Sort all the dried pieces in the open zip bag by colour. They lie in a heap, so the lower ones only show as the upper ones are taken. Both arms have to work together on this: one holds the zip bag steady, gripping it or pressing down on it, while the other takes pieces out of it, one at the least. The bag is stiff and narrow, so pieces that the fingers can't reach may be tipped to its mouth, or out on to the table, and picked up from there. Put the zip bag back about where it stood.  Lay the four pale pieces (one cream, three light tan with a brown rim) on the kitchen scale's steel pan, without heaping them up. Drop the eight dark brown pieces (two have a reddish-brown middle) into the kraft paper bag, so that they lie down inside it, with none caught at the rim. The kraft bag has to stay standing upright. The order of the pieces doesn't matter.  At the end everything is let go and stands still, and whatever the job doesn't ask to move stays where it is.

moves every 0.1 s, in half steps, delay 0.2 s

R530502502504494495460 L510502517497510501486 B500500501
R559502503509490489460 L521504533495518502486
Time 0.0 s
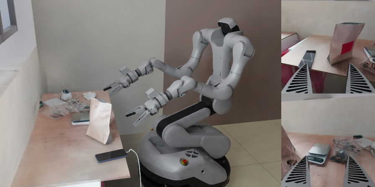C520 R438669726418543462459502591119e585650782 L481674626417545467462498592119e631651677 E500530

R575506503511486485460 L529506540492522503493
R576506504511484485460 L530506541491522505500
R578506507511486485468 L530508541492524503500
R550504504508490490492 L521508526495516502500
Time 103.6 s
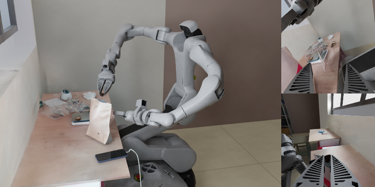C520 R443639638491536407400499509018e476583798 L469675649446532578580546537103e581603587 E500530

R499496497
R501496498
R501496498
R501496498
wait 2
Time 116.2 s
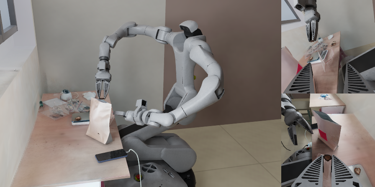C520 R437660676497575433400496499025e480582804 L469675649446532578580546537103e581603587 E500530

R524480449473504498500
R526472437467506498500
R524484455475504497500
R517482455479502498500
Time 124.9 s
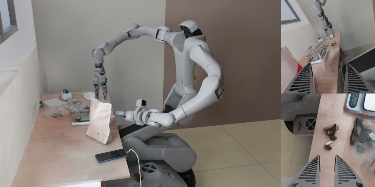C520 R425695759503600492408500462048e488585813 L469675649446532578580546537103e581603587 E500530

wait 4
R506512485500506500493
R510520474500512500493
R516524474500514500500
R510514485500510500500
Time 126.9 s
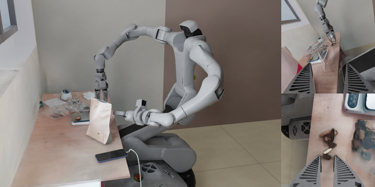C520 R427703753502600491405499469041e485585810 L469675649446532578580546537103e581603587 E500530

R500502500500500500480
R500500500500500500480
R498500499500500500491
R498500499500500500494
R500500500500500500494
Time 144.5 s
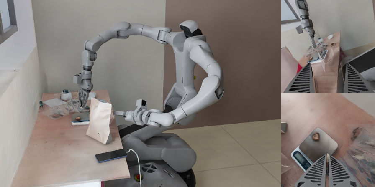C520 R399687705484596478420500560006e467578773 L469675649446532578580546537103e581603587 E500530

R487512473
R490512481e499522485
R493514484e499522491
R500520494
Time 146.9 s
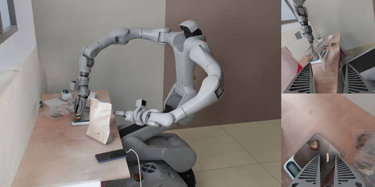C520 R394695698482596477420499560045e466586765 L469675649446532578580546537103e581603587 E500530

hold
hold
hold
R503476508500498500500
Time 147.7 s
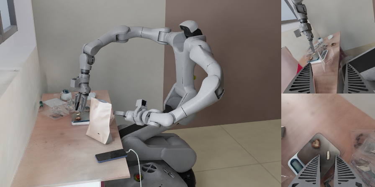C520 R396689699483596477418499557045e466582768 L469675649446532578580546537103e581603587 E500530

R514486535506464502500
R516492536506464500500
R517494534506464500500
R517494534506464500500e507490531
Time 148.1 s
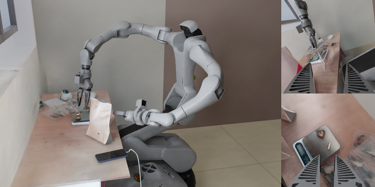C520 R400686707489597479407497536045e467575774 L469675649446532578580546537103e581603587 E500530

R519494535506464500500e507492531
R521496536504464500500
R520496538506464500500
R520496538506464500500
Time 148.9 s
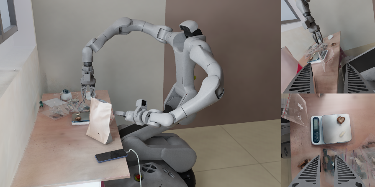C520 R408685722498599485401495485045e470570785 L469675649446532578580546537103e581603587 E500530

R535524560507464498500
R524518539504478500500
R523516535503480499500e513508528
R522518543504476500500e514508529
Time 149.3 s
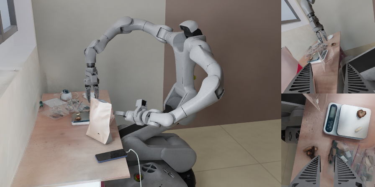C520 R414689733501599489407497462045e473569791 L469675649446532578580546537103e581603587 E500530

R528520543504478500500
R520514527503486499500
R512508520503488499500
R511510526504488500500
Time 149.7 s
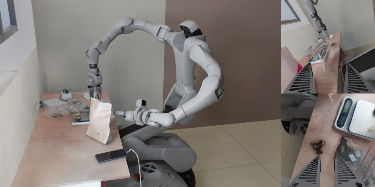C520 R418691740502600492414498450045e475570796 L469675649446532578580546537103e581603587 E500530

R513512527504488500500
R514510520503490499500
R510508519503492499500
R510508519502492501500
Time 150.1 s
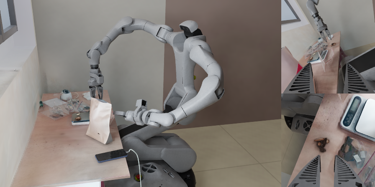C520 R420693743502600494418498444045e476570798 L469675649446532578580546537103e581603587 E500530

R511508517502492501500
R509508516501492498500
R506508513501494498500
R505506515
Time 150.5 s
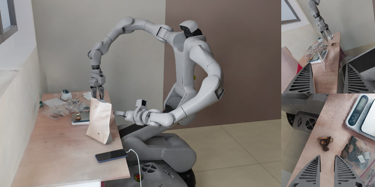C520 R421694745502600494420499440045e477570799 L469675649446532578580546537103e581603587 E500530

R506506511
R505506508
R503506508
R503504508
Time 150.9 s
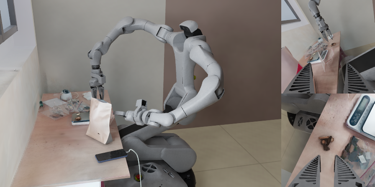C520 R421694746503600494421499439045e477570800 L469675649446532578580546537103e581603587 E500530

R504504506
R502502505
hold
hold
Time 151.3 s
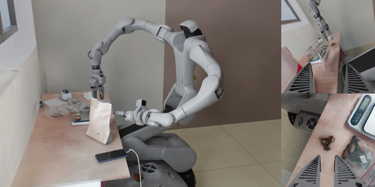C520 R422694747503600495421499438045e477570800 L469675649446532578580546537103e581603587 E500530

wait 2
R511512487500500500495
R518520477500500500495
R520522476
R512512481
R506512485
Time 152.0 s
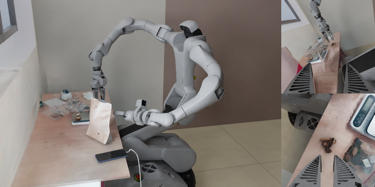C520 R424697745503600495422500438040e477570799 L469675649446532578580546537103e581603587 E500530

R501516485
R503516486
R503512486
R501510487
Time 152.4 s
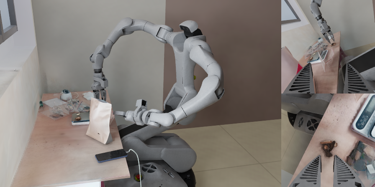C520 R426700744503600496422500438040e476571798 L469675649446532578580546537103e581603587 E500530

R498510489
R497512492
R494510493
R497504492
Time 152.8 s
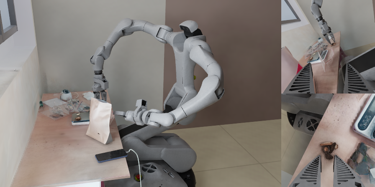C520 R427703743504600496422500438040e476572797 L469675649446532578580546537103e581603587 E500530

R497500490
R497498490
R497498490
R497498490
R497498490
R497498490
R497498490
R497498490499500502495
R497498490499500502495
R499498491499500502495
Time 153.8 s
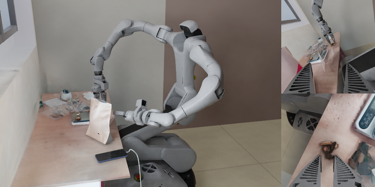C520 R426704744503600496422500438039e475573797 L469675649446532578580546537103e581603587 E500530

R501498492498500499495
R500498494498500499495
R498498493500500500495
R500498494500500500495
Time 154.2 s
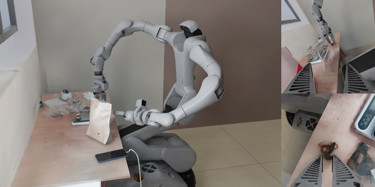C520 R426704743503600496422500438030e475573797 L469675649446532578580546537103e581603587 E500530

R500498496500500500495
R501500498500500500495
R498500499500500500495
R498500499500500500495
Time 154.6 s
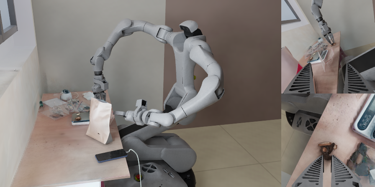C520 R426704742503600496422500438023e475573797 L469675649446532578580546537103e581603587 E500530

R500500500500500500495
R500500500500500500495
R500500500500500500508
hold
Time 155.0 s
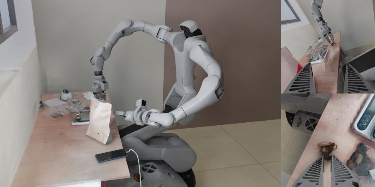C520 R426704742503600496422500438022e475573797 L469675649446532578580546537103e581603587 E500530

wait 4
R495498507
R489494513
R493470508496502499500
R496446500492504499500
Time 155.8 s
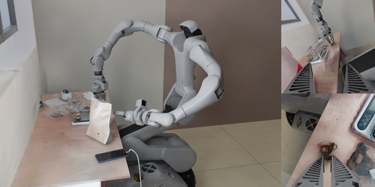C520 R426704743503600496422500438022e476573797 L469675649446532578580546537103e581603587 E500530

R503426469484508496500
R511418444477512493500
R508434430476512495500
R507454432478512496500
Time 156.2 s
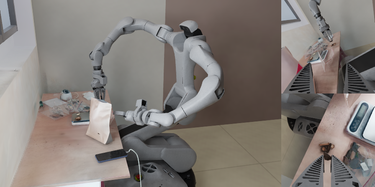C520 R426693740505599488419497442022e478570800 L469675649446532578580546537103e581603587 E500530

R508466435481512495500
R508466435482512495500
R510468435482512495500e503518508
R510468435481512495500e505520510
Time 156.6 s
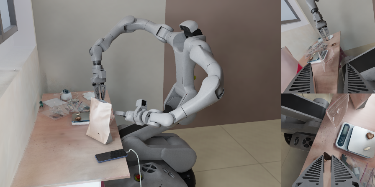C520 R428683725508596473414493449022e479570803 L469675649446532578580546537103e581603587 E500530

R516476442481512493500
R512474440482512495500
R512470436482510495500
R512470436481510495500
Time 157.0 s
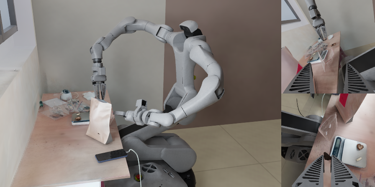C520 R431676711509591460410490457022e480572804 L469675649446532578580546537103e581603587 E500530

R509472437481512495500
R511472438481512493500
R511472438483512494500
R511472438482512495500e500524504
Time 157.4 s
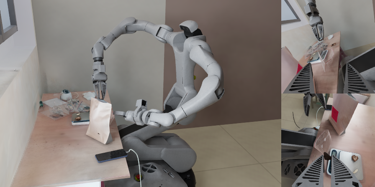C520 R433669698509584447407488466022e480573804 L469675649446532578580546537103e581603587 E500530

R512472436481512495500e502526505
R517480440479514492500
R517478440479514492500
R515476444479512494500
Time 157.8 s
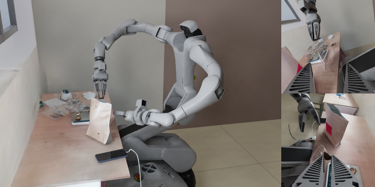C520 R435662684507576435404488475022e480576804 L469675649446532578580546537103e581603587 E500530

R516476442477512493500
R517472438473514492500
R514480452481510495500
R516482453479512494500
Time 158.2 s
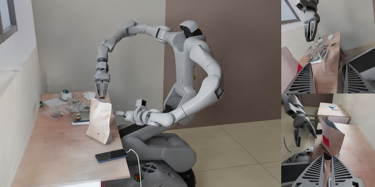C520 R438657671504565424401490486022e481579805 L469675649446532578580546537103e581603587 E500530

R517472440473516492500
R516482459481510493500
R509480459484508496500e499526497
R504468444482510495500e493526491
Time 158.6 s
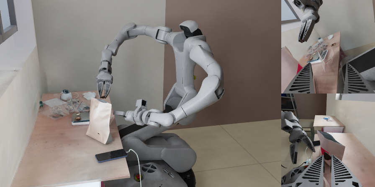C520 R441652661499552415400493497022e482584806 L469675649446532578580546537103e581603587 E500530

R512474440481510493500
R508464428483510494500
R503448413485508494500
R504450418488506498507
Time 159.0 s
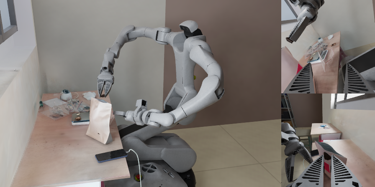C520 R442646650494542409400496505022e480587804 L469675649446532578580546537103e581603587 E500530

R500460434490504498500
R501480464494502500500
R499494487
hold
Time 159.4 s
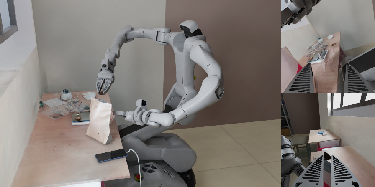C520 R442637636492535407400499509021e475587797 L469675649446532578580546537103e581603587 E500530

hold
hold
hold
hold
hold
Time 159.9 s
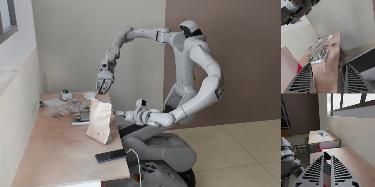C520 R442637635491534406400499509021e475587796 L469675649446532578580546537103e581603587 E500530

R499500502500500500540
R499500502500500500540
R500500500500500500529
R500500500500500500509
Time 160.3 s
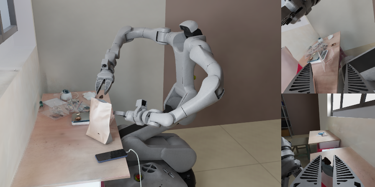C520 R442636635491534406400499509046e475588796 L469675649446532578580546537103e581603587 E500530

hold
hold
hold
hold
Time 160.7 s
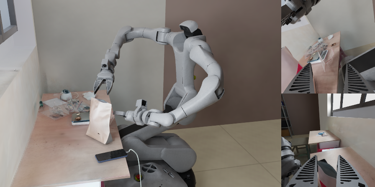C520 R442636635491534406400499509064e475587796 L469675649446532578580546537103e581603587 E500530

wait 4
R499500532503502497500
R496500561504504495500
R495512575509510493500
R494520577512514492500
R497522576512514490500
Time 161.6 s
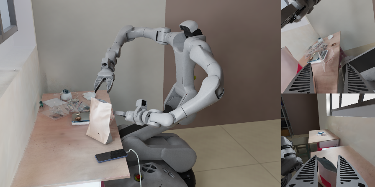C520 R442637642490536407401501511064e478587801 L469675649446532578580546537103e581603587 E500530

R496514550509510493500
R495522547512512492500
R497534557516516487500
R499538564516518487500
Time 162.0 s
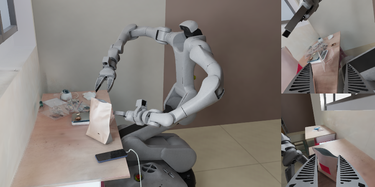C520 R441640654485543411402505519064e484586809 L469675649446532578580546537103e581603587 E500530

R499536564516518487500
R500538566517518485500
R497536563516518487500
R497538563518518488500
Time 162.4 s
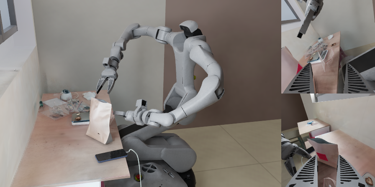C520 R440647666478554419406511532064e489585814 L469675649446532578580546537103e581603587 E500530

R500540566518518486500
R501536558516516487500
R499536558516516487500
R500540562518518486500
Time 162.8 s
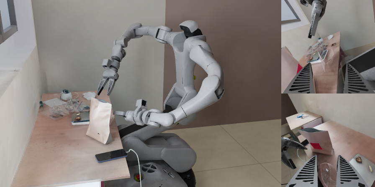C520 R439655679474565429412515546064e492585817 L469675649446532578580546537103e581603587 E500530

R499536558516516487500
R496538556516518487500
R495542562519520484500
R497536552518516488500
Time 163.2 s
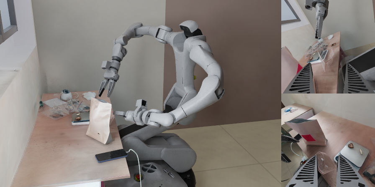C520 R438662690472575440420517558064e493584817 L469675649446532578580546537103e581603587 E500530

R495536552518516488500
R497544557518518486500
R497536548516514487500
R498536549516514487500
